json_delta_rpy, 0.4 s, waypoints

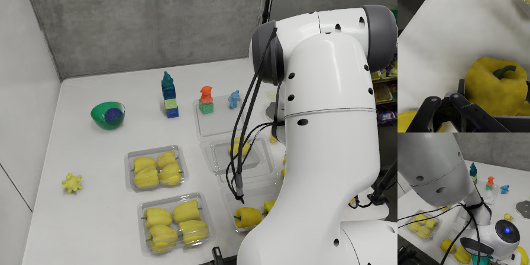R 384 -314 37, -1 2 -100, 77 64 1, 75. Camera -112 214 860, 73 -19 -66, -26 -97 0

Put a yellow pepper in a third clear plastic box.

{"arm": {"position": {"x": 2.1, "y": -2.7, "z": 0.6}, "rotation": {"roll": -1.4, "pitch": -0.8, "yaw": 0.4}, "grip": 0.40}}
